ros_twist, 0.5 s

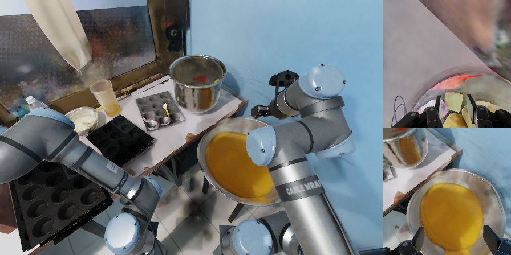R 372 -287 415, 49 -1 -87, -1 -100 1, 88. L 305 897 55, -14 4 -99, 5 100 3, 42. Camera -106 -22 911, 64 3 -77, 4 -100 0

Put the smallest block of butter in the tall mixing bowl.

right_twist: {linear: {x: 0.000, y: 0.000, z: 0.000}, angular: {x: 0.00, y: 0.00, z: 0.00}}
right_gripper: {position: 0.088}
left_twist: {linear: {x: -0.002, y: 0.001, z: -0.016}, angular: {x: 0.00, y: 0.00, z: 0.00}}
left_gripper: {position: 0.042}
